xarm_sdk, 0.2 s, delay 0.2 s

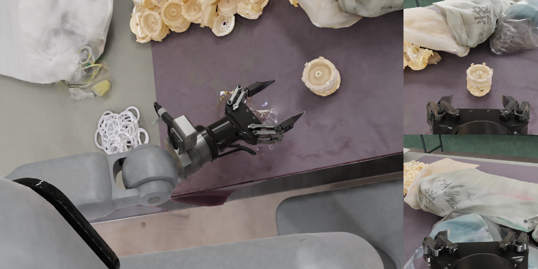R 293 -454 224, 75 29 -59, 35 -94 -2, 88. L 346 -1 60, 42 -71 -56, -86 -51 1, 87. Camera 79 -221 848, 26 44 -86, -12 -87 -48
right.set_servo_cartesian([293.3, -454.0, 224.3, -178.3, -54.0, 19.2])
right.set_gripper_position(849)
left.set_servo_cartesian([346.4, -1.0, 60.2, 178.8, -55.7, -58.1])
left.set_gripper_position(843)

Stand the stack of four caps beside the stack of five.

right.set_gripper_position(850)
left.set_servo_cartesian([342.7, -10.0, 56.4, 179.4, -55.2, -59.5])
left.set_gripper_position(848)
